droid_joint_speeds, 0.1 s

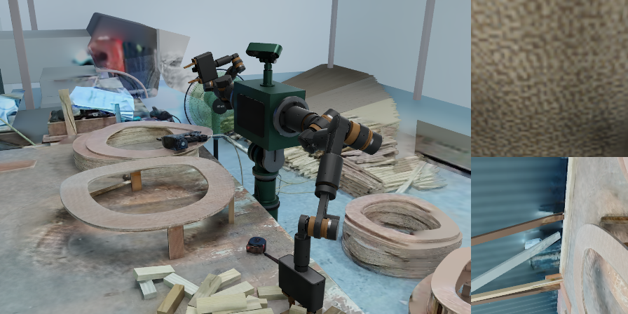R joints 159 10 111 144 109 -88 -33, 175 -491 466, 96 4 -26, -26 1 -97, 72. L joints -57 24 117 -68 35 -50 35, 383 825 20, -1 1 -100, -12 99 1, 49. Base. Head 30 45. Camera 990 1624 841, -43 -84 -34, -89 46 0

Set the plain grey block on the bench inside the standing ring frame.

[0.00, 0.00, 0.00, 0.00, 0.00, 0.00, 0.00, 0.00, -0.31, 0.06, 0.26, -0.12, 0.01, -0.10, -0.02, 0.91, 0.000, 0.000, 0.00, 0.00, 0.00]
